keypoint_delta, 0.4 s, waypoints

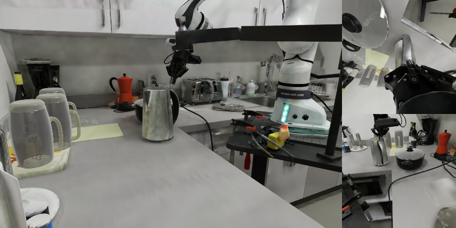R 6 131 1057, -29 90 -33, 75 0 -66, 0. Camera 373, 0 26 97, 100 0 0

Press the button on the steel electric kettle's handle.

R496512496497500503503500497
